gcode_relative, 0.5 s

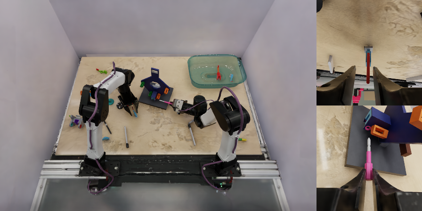R 360 -66 45, 43 88 -22, 82 -27 51, 12. L 304 153 49, -26 -13 -96, 50 -87 -2, 31. Camera -155 12 954, 48 0 -87, 0 -100 0

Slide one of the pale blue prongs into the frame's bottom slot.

T1 G91 G1 X0.0 Y0.0 Z0.0 A0.0 B0.0 C0.0 S0.0
T2 G91 G1 X-2.5 Y-0.8 Z-9.0 A0.0 B0.0 C0.0 S29.8
